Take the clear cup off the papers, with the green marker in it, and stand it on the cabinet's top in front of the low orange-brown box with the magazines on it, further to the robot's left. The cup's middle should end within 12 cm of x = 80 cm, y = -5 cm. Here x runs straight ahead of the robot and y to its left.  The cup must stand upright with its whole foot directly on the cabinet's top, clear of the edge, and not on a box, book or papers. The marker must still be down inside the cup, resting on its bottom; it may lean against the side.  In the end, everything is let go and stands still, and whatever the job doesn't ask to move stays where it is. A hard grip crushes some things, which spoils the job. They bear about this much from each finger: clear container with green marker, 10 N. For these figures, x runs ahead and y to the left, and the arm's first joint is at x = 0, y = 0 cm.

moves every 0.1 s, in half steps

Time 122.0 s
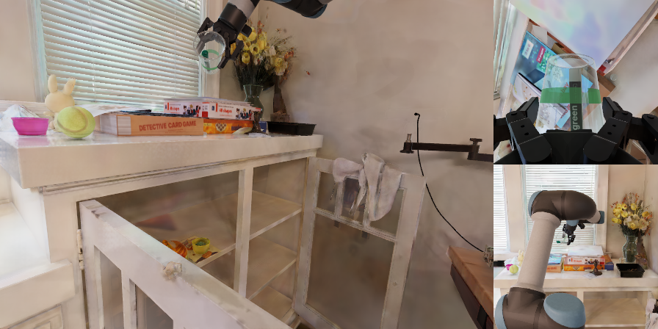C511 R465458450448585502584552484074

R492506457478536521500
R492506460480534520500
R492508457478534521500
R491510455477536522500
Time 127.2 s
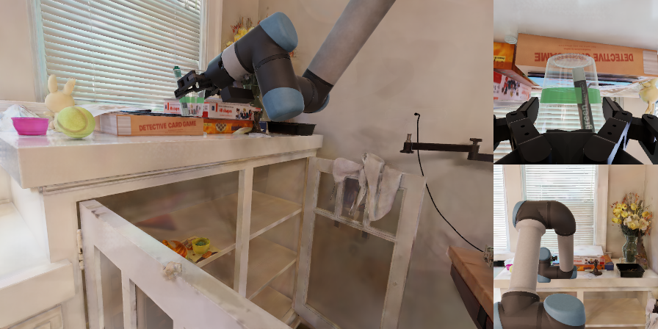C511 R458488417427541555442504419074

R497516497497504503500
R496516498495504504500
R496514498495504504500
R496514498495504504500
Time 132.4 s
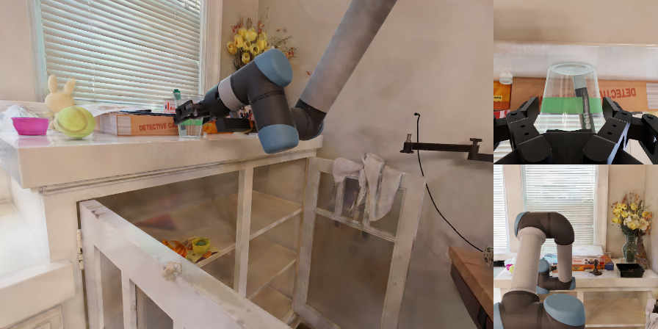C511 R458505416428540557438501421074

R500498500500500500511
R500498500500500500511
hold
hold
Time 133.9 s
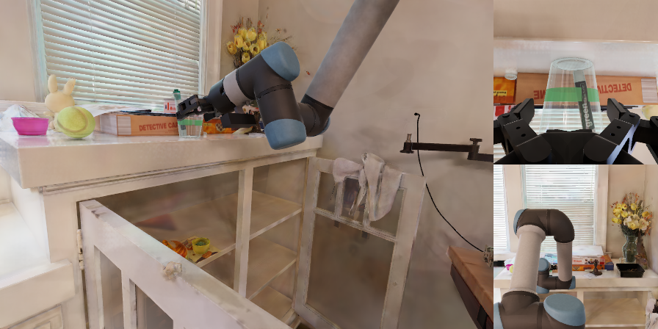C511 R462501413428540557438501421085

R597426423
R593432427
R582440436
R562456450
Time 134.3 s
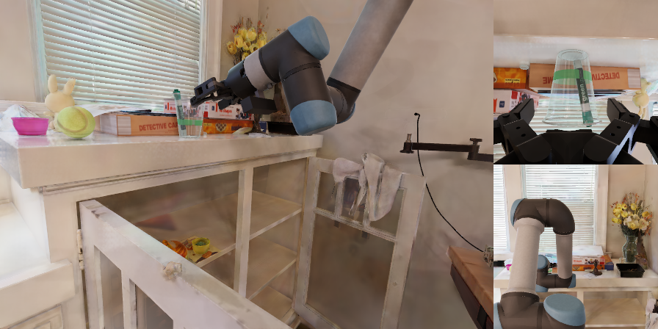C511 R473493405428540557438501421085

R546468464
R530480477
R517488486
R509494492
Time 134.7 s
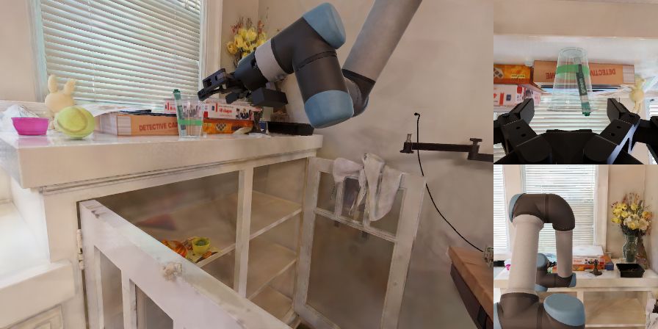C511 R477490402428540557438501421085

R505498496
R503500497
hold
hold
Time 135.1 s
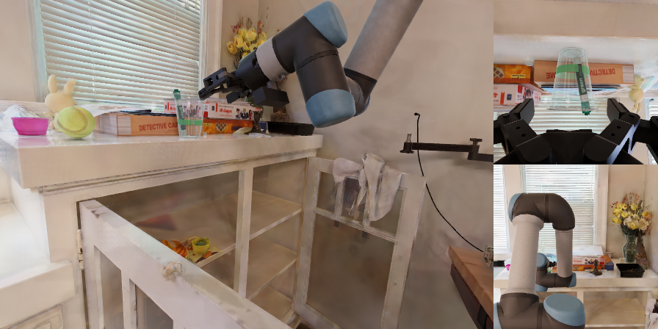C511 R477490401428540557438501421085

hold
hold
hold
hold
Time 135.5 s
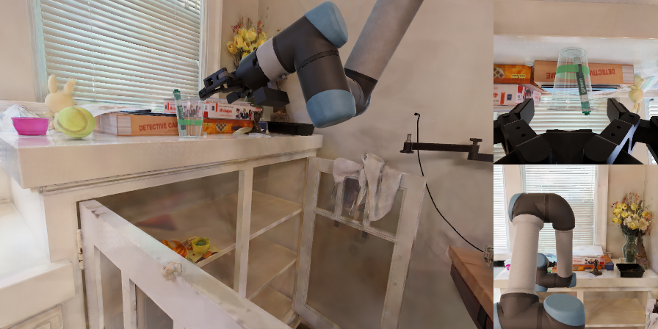C511 R477490401428540557438501421085

hold
hold
hold
hold
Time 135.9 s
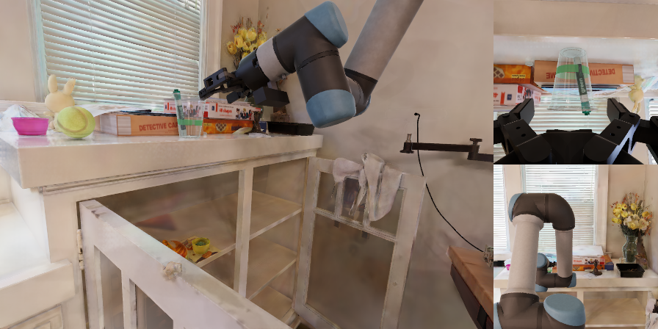C511 R477490401428540557438501421085

done
